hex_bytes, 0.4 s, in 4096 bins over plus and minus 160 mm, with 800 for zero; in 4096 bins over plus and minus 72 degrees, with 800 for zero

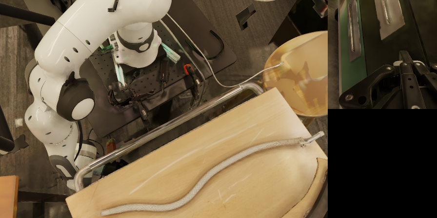R -116 1252 129, 88 47 -13, 25 -67 -70, 0. Camera 1514, 0 95 33, 100 0 0

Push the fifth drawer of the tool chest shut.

84878777680080080099F
